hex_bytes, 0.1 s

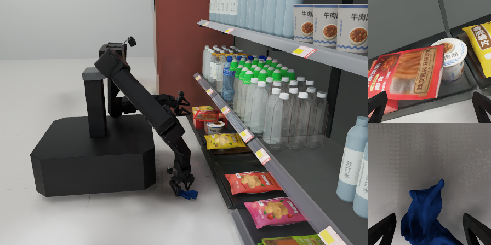R -12 921 1469, -1 100 -1, 69 1 73, 76. L 28 640 2014, 91 38 13, 0 33 -94, 99. Camera 858, 0 34 94, 100 0 0

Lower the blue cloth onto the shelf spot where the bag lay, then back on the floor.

80080080080C7F88024D0800800800800800800034
